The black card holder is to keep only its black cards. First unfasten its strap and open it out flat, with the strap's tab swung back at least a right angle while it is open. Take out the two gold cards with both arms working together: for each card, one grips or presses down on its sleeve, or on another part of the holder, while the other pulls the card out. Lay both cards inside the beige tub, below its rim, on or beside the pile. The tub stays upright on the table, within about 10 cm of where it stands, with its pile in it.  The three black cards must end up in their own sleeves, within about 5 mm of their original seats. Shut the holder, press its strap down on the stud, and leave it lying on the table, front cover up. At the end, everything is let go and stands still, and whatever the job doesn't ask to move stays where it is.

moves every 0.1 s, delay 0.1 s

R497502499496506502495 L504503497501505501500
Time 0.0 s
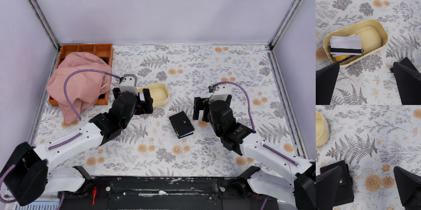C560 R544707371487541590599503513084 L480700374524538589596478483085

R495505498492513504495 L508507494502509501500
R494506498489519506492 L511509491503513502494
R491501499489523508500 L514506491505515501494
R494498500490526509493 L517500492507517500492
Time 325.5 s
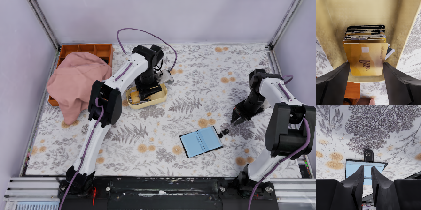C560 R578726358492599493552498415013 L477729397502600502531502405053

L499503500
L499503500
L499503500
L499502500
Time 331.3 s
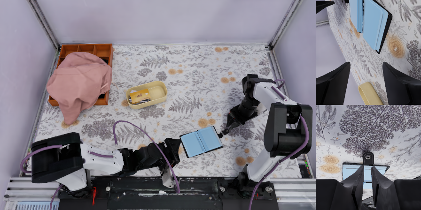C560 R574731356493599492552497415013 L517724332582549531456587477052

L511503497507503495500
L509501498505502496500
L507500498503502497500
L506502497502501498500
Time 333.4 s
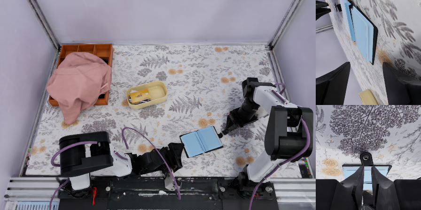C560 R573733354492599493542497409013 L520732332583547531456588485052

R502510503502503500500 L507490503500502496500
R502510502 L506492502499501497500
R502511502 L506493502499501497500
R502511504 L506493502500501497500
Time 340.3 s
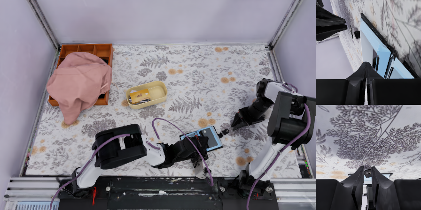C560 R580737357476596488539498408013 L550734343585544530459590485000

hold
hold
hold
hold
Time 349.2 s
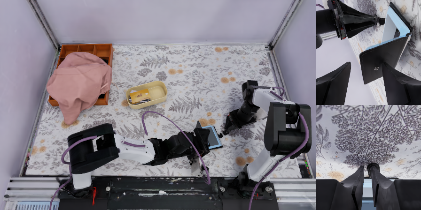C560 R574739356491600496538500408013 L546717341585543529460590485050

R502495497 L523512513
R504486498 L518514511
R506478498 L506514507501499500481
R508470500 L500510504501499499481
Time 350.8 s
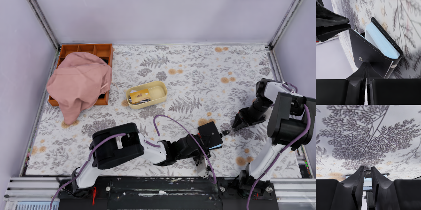C560 R581737356480597486537494407013 L551732343584545529458589484000

R498497505504499504500 L493508501
R498495505503499504500 L493507501
R498495504503499504500 L494505501
R498494503503499504500 L494503501
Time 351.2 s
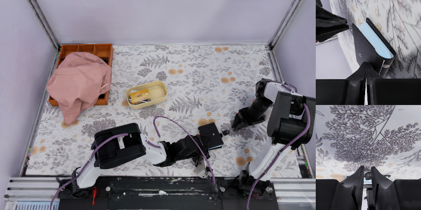C560 R581738357480597486537495407013 L551734343584545529458589484000

R498494503503499504500 L494502501
R499495503503499504500 L494502501
R499495503502499503500 L495502501
R500496503 L496502501
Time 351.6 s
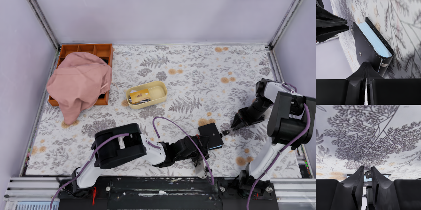C560 R580738357477596487539497408013 L550734343585544529459590484000

R501497503 L497502502
R501497502 L498502501
R501497502 L499502501
R501497502 L499502501
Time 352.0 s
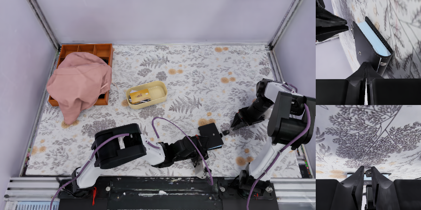C560 R580738357476596488539498408013 L550734343585543529460590484000

R501498502 L499502501
R501498501 L499502501
L499502501
L499502501
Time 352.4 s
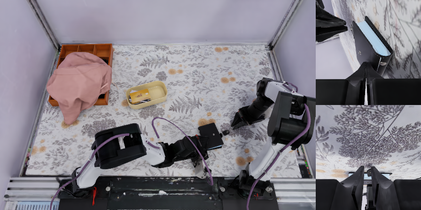C560 R580737358476596488539499408013 L550734343585543529459590485000

hold
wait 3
R500500495 L499504500
R499501491 L499505500
R499507490 L499505500
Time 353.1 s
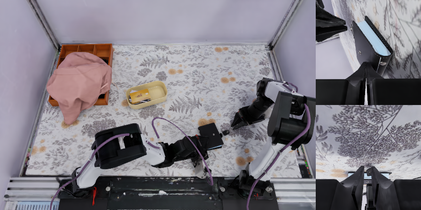C560 R580737358476596488539499408013 L550734343585543530460590485000

R498513490 L499505500
R498512494 L499505499
R499510497 L499505499
R495507497 L499505499
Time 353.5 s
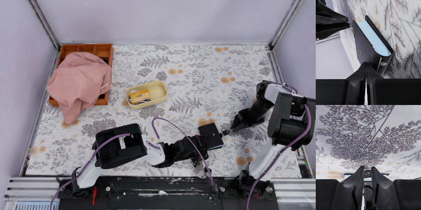C560 R580738356476596488539498408013 L550734343585542530460591485000

R491507495 L499505499
R487506492 L499505499
R484504493 L499505499
R481503494 L499505499
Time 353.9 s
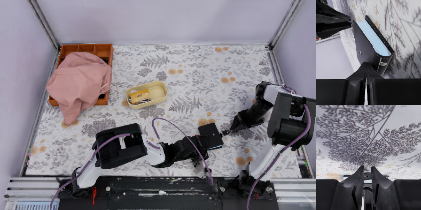C560 R579739355476596487539498408013 L550734343585542530460591485000

R481502495 L499504499
R485497496 L499504499
R485491494 L499504499
R483485493499502503500 L499504499
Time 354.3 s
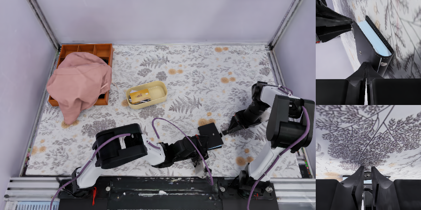C560 R577739355479597490540499408013 L550734344585542531460591486000

R482481492498502503500 L499504499
R478479490498501503500 L499504499
R474479489497501504500 L499504499
R473483488498507501500 L499504499
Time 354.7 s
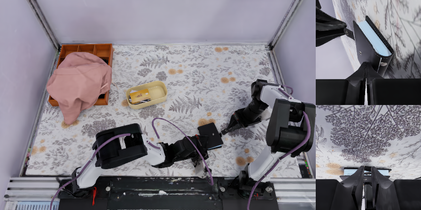C560 R575735354479597491539500408013 L550734344585542531460591486000

R475486489499513498500 L499504499
R477491489500519495500 L499504499
R478497486499523494500 L499503499
R486503488498519495500 L499503499
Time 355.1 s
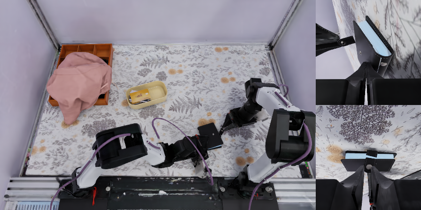C560 R567729352480598495531501405013 L550734344585542531460591486000

R488507492498514496500 L500502499
R491509496499508497500
R490510496499505497500
R493509497500503497500
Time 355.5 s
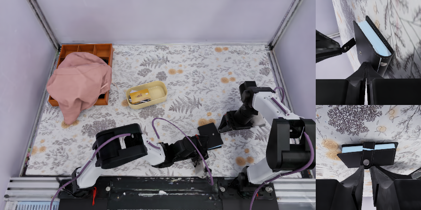C560 R563728350481598495520499402013 L550734344585542531460591485000

R493510497500502495500
R493510497501502493500
R492511496501501491500
R492511496502502490500
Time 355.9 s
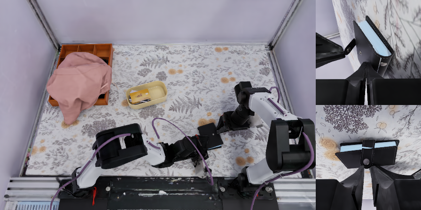C560 R561729349484599495519498402013 L550734344585542531460591485000

R496510497501502492500
R499509497501502494500
R502508498500502496500
R502508498501502497500
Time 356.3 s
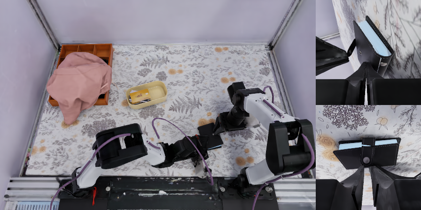C560 R559729349489599496519498402013 L550734344585542531460591485000

R502508498500501497500
R502508498501501497500
R503508498500501497500
R504507498500501497500
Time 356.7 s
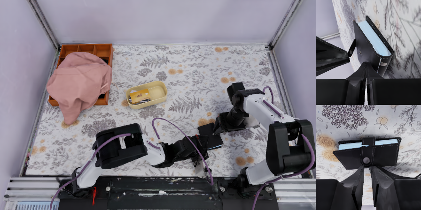C560 R558730349489599497518499402013 L550734344585542531460591485000

R504504499
R502501500
hold
R498499501
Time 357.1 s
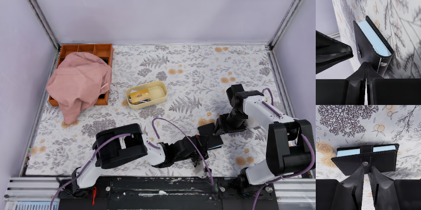C560 R560732348493600497517498401013 L550734344585542531460591485000

R497499500
R497499500
R498499500
R498499500
R498499500
R498499500
R498499501
R497501502
R495504504
R495507504
R496509504
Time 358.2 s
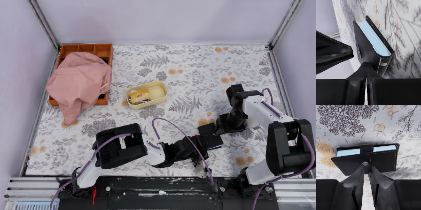C560 R559732349492600496518498402013 L550734344585542531460591485000

R498508503
R499509502
R499511499
R500513498
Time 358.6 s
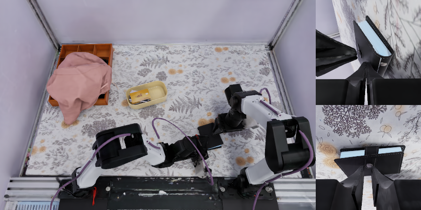C560 R559734350492600498518499402013 L550734344585542531460591485000

R500511497
R500508497
R500508496
R500508496
R500508496
R500508496
R500508496
R500508496
R500508496
R500508496
R500508496
R500508496
R500508496
R500495496 L497486501
R500482497 L494470502
R503470498498500499505 L485459500
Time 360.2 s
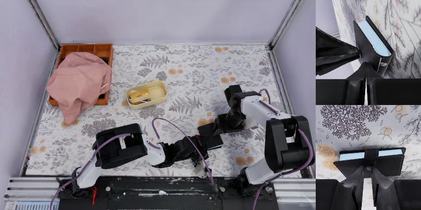C560 R559734350492600497518499402013 L550734344585544530459590485000

R505459501499500498505 L477448498
R513455505502498496537 L470442496502500495538
R522456503502497493534 L469434495504501490538
R531460501501496490540 L471427494505501486540
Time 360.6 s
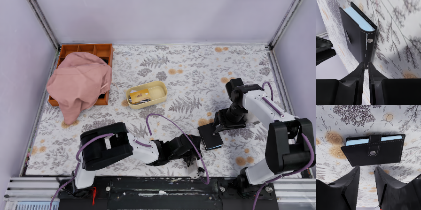C560 R559724352492600498518500402049 L538732341578556529447583480037

R537462502500495487535 L473424494506501484540
R530472499500496489529 L487433497506501484540
R521482496499496492513 L499444500507501484530
R513492492499497494500 L508455504506501485509
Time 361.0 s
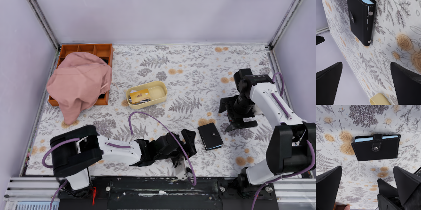C560 R566716354499600499520499402083 L529722339579555529449584480081

R510493494499497495500 L509462504506501486500
R509493497500498496500 L510460504506501486500
R509493498501498496500 L511459504507501485500
R507493499501499497500 L511459505507501485500
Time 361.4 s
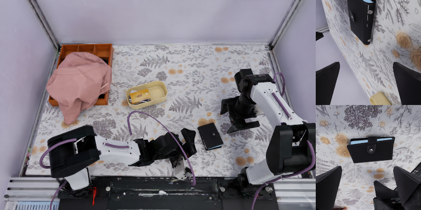C560 R567716353501600497521496402083 L528723339578556528448583479084

R505493501502499498500 L512461505506501485500
R503495502 L512467504506501487500
R502498501 L510478503505501491500
L507486501503501494500
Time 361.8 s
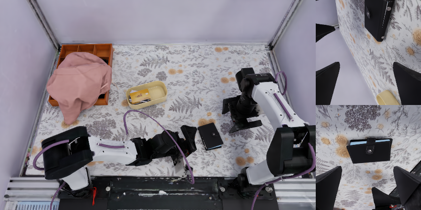C560 R568714353503600498522497403083 L529715339582548530455588482084

L505492501502501496500
L503495500
L502498500
hold
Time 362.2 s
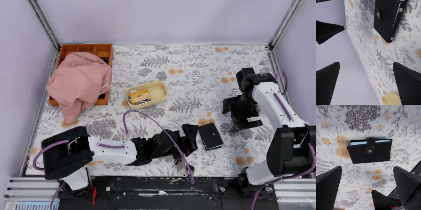C560 R569714353504600498523498403083 L531712340585543530460590485084

L499502500
L499503500
L499503500
L499503500
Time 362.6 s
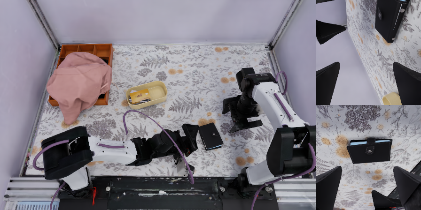C560 R569714353504600498522498403083 L531712340585543530460590485084

L499503500
L499503500
L499502500
L499502500
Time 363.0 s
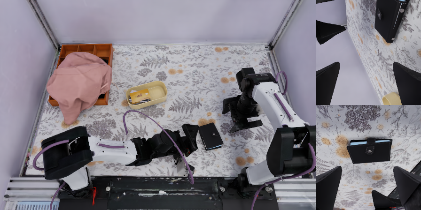C560 R569714353504600498522498403083 L531712340585543530460590485084

L499502500
L499502500
L499502500
L499502500
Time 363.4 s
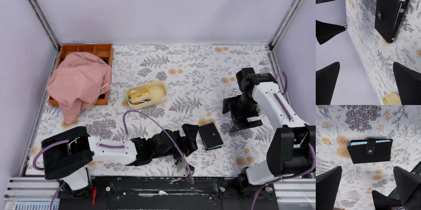C560 R569714353503600499522498403083 L531712340585543530460590485084

L499502500
done
